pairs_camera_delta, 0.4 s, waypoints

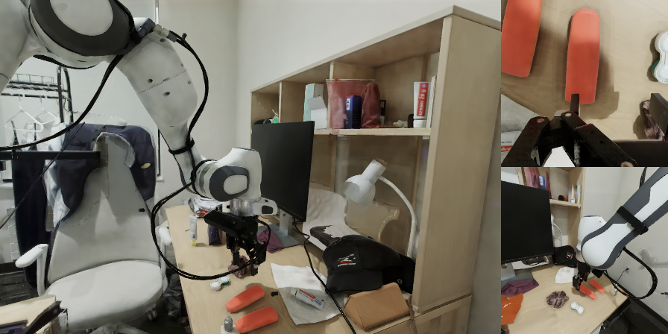R -16 292 710, -1 99 15, -71 -11 69, 71. Camera 461, 2 -99 -13

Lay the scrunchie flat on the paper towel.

position x=-12 y=-6 z=+84 rotation rx=-1.2 ry=-9.6 rz=-0.5 grip=+8
